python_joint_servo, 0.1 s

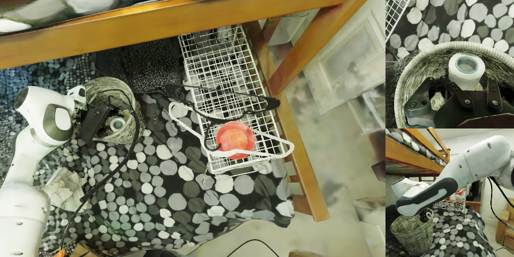R joints 44 46 -6 -67 -26 111 -30, 646 404 226, 29 -37 -88, -93 10 -35, 62. Camera 587 14 1070, 22 13 -97, 51 -86 1
arm.servo_j([0.775, 0.809, -0.107, -1.172, -0.450, 1.943, -0.529])
arm.gripper.move(0.062)

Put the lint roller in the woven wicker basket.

arm.servo_j([0.744, 0.988, -0.099, -0.957, -0.420, 1.862, -0.594])
arm.gripper.move(0.021)
